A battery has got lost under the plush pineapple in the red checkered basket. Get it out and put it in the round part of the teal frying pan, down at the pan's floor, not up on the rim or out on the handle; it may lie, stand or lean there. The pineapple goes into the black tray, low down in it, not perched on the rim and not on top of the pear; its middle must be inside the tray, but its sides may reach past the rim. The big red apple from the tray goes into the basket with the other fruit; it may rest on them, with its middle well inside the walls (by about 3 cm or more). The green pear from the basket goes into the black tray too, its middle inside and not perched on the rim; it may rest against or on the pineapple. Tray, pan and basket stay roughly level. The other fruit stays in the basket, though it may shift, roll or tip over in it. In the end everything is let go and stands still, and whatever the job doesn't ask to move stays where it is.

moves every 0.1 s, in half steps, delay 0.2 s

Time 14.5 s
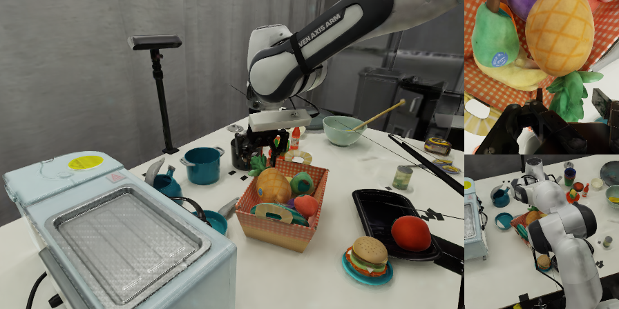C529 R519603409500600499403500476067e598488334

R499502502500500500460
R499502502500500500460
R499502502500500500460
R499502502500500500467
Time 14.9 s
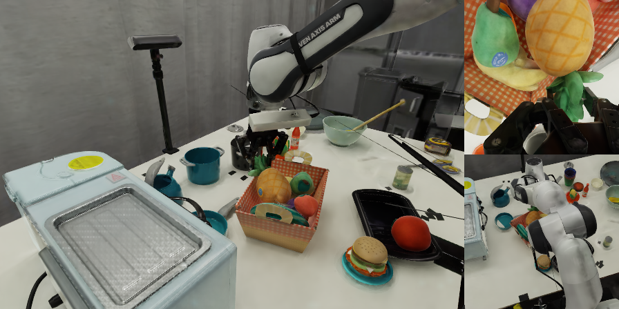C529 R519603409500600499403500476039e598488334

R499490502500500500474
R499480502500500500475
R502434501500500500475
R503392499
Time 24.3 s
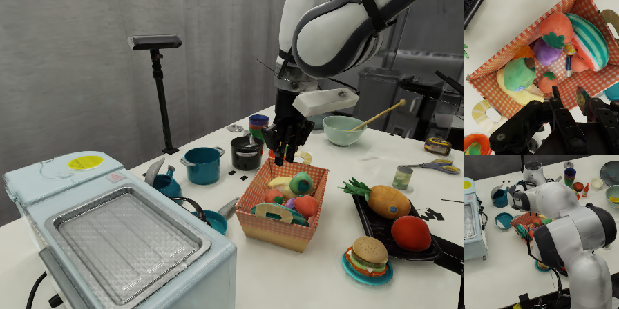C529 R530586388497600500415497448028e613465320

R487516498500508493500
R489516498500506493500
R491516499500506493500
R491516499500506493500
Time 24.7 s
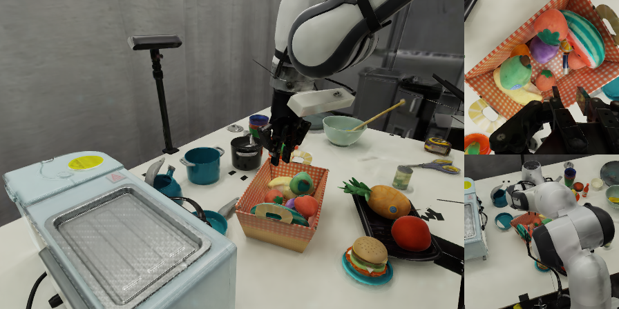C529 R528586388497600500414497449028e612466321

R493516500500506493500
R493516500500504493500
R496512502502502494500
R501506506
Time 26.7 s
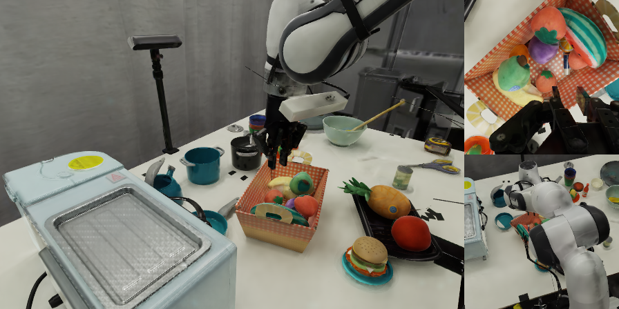C529 R526588388500600500413500451028e609468321

R473584511478458512500
R469600511482470509500
R466608508486482510500
R463598504492490509500
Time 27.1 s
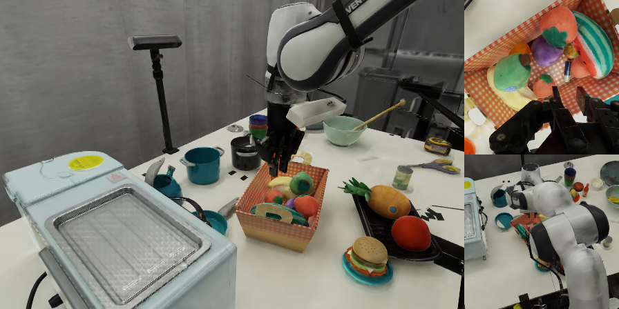C529 R527594388501600495422497438028e607471324

R460598499495494511500
R461594498495496511500
R464578500495498511500
R464568500496498509500
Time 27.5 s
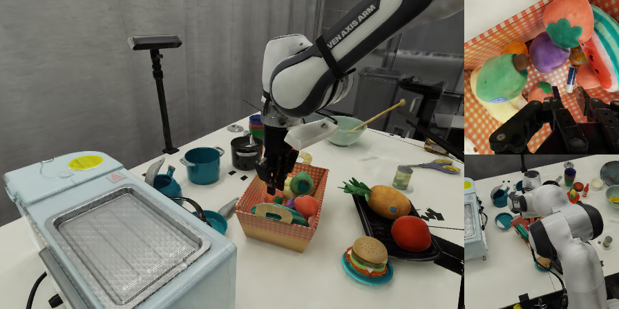C529 R526608387501600492425496434028e603478329

R462560499496498509500
R464544500496500509500
R465544498496500509500
R467544499496500509500
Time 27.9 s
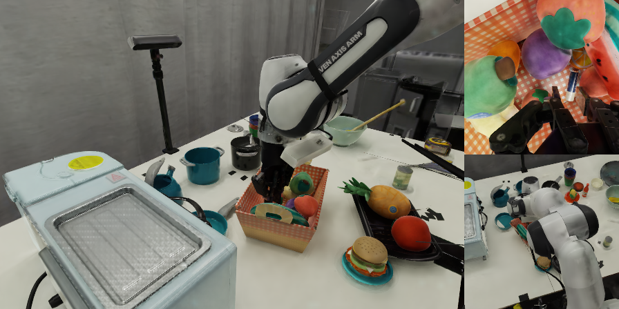C529 R525616386501600491426495433028e600482330

R467542499496500509500
R468538501498500511500
R470536502498500511500
R473534501496500509500
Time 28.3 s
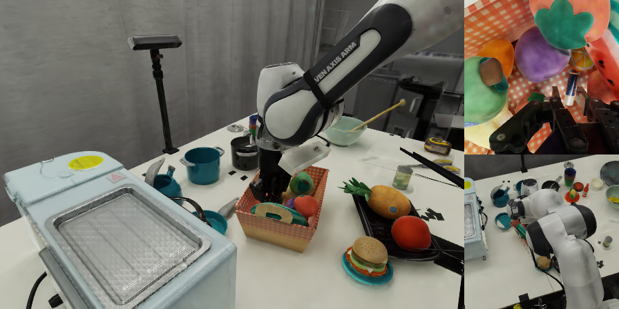C529 R524620385501600491426495433028e599484331

R473536501496500509500
R473536501496500509500
R474534502496500509500
R474528502496500509500
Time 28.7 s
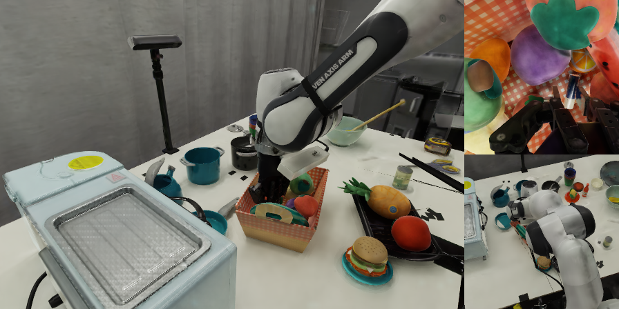C529 R524623385501600491426495433028e598486331

R474524502496500509500
R474522502496500509500
R476522503496500509500
R481520504497500508500
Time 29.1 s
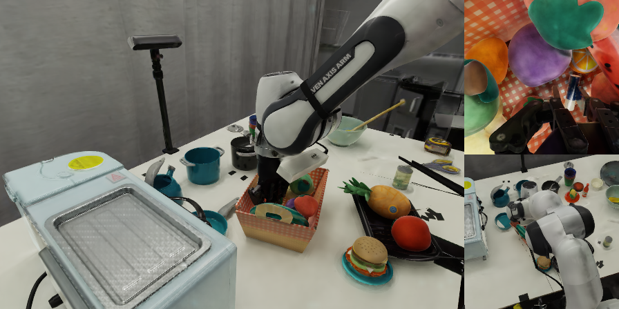C529 R523623385501600491426495433028e597487332

R486514503
R491512499
R496510495
R499508494
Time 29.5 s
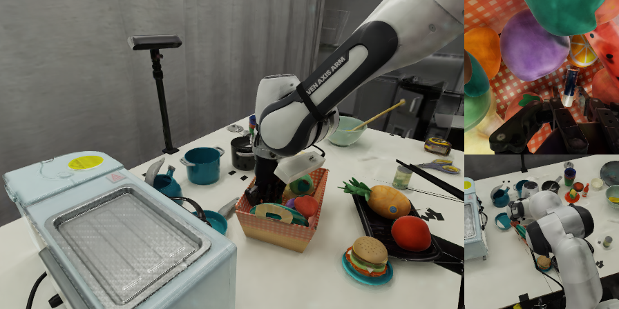C529 R521625386497599490426491434028e597489333

R500506493
R500506493
R500506493
R500506493
R500506493
R500506493
R500506493
R500506493
R500506493500500500472
R500508493500500500472
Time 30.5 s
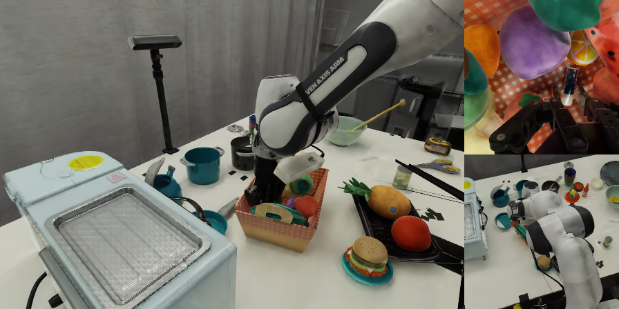C529 R520625386497599490426491433028e597489333

R502508494500500500475
R507504497499500497485
R508494498499500497487
R508484498499500497487
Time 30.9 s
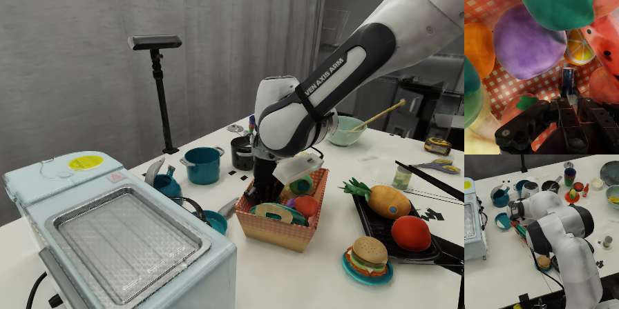C529 R520626385496599490426490433014e597489333

R511452505499500497487
R517420511
R517374514
R521334516
R524354514
R523346513
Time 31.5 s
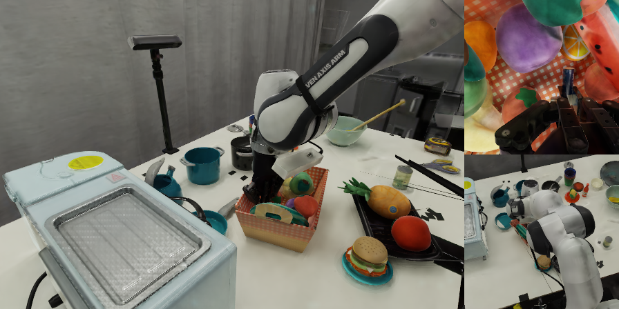C529 R518620386495599490426489433013e598487333

R521344509502500494490
R498364503501502496490
R475382498502504497490
R478416497502506497490
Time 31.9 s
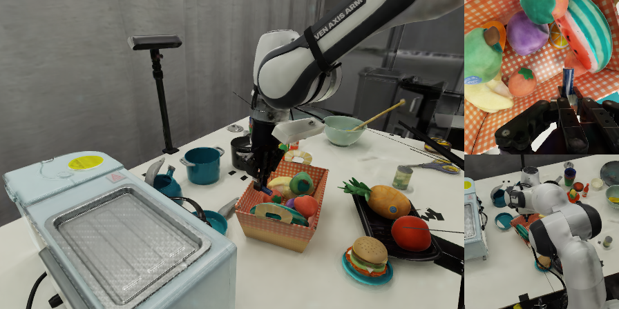C529 R516602387494599488427488433013e602479330

R463450490502508497490
R451470487501508498490
R435482486500508500490
R424490488498510499490
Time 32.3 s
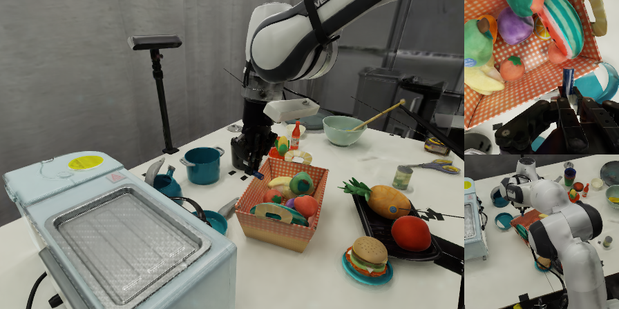C529 R509592386491599489427486433014e602478328

R417498488497510501490
R414504488499512502490
R420520490499510502490
R427534490500510500490
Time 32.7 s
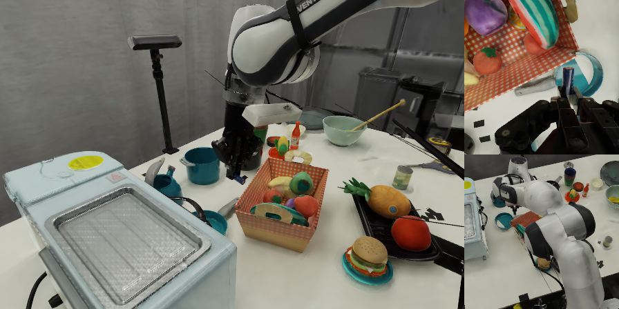C529 R498593383489599488426483435014e598483329

R438534495501508498490
R455548499501506498490
R467556502501506498490
R474566502501506498490
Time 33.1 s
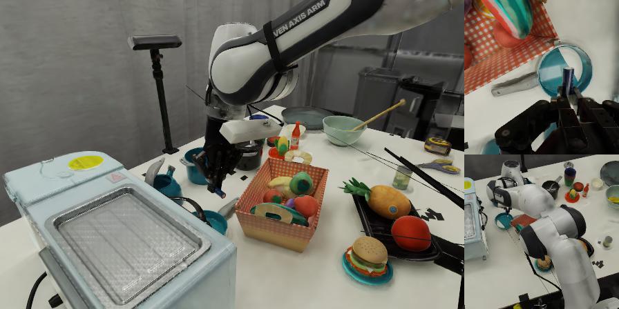C529 R488601379487598487425482436013e592493329

R481542507504506498490
R482540505504506498490
R482532505506506499490
R482528505506506499490
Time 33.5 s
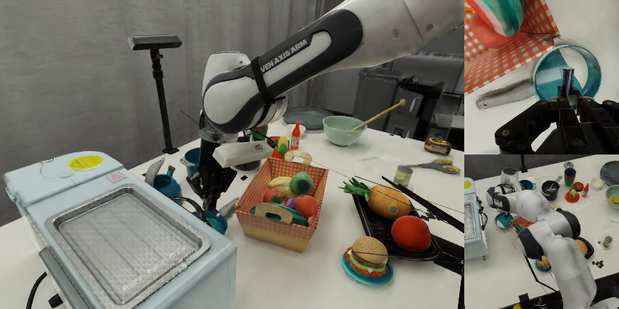C529 R486614378488598486425481437013e588502331

R487518506506506499490
R487512506504506498490
R488506507503506499490
R487502508504504501490
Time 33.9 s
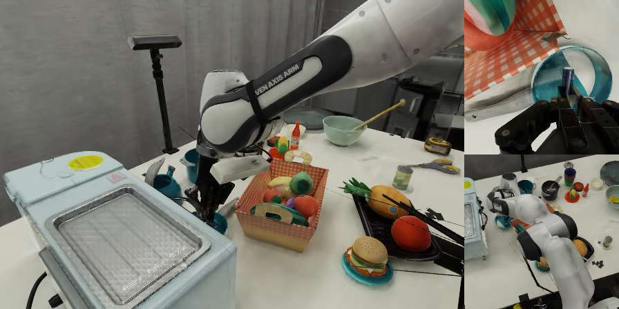C529 R484622377488598486425481437013e587507331

R489498509504504501490
R490496508506504499490
R490494508
R491494506
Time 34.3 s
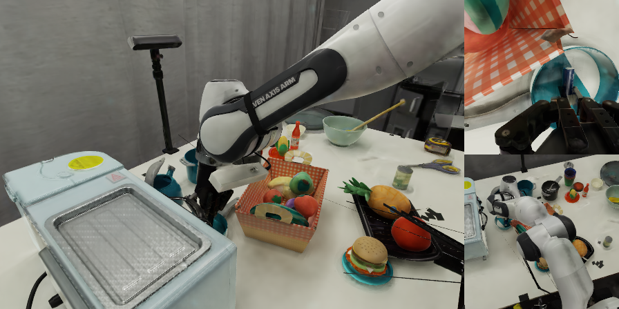C529 R484626376487598486425481437013e586511331

R491494506504504498490
R492488509504504498490
R494488508504504498490
R497488508504504498490
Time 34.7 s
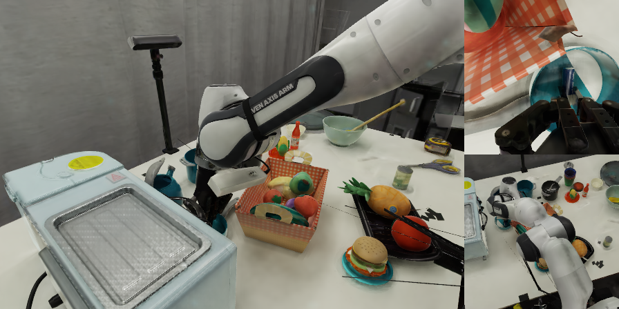C529 R483628376487598486425481437013e585513331

R498488506504504498490
R498488506504504498490
R498488506504504498490
R498488506
R500488507
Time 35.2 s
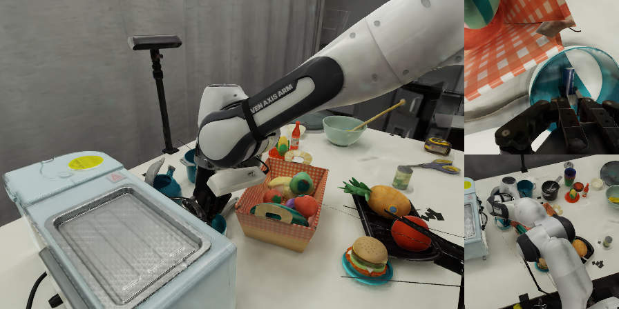C529 R482628376487598486425481437013e585513331

R502488508
R504490508
R507492504
R506494502
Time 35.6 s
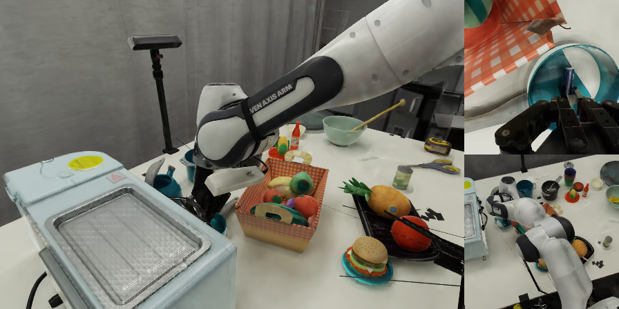C529 R482627377486598487424482438013e585513331

R507496500
R506494499
R506494499
R506496499
R506496499
R507498497
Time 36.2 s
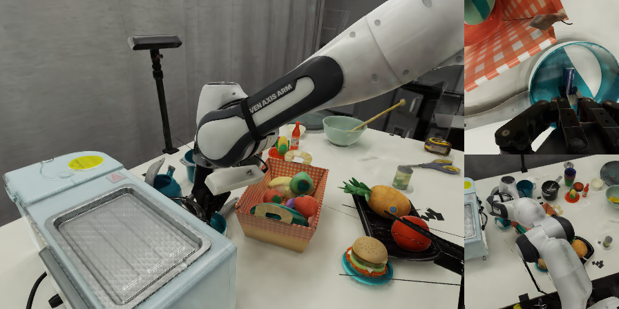C529 R482626377487598488423482438013e585513330

R507498497
R507500497
R505500496
R505500496
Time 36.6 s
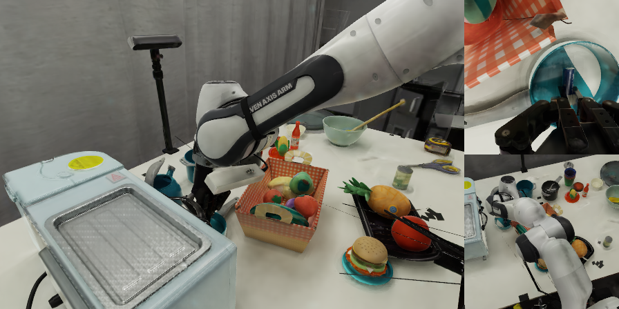C529 R482626378487598488424483438013e585513330

R504500498
hold
hold
hold
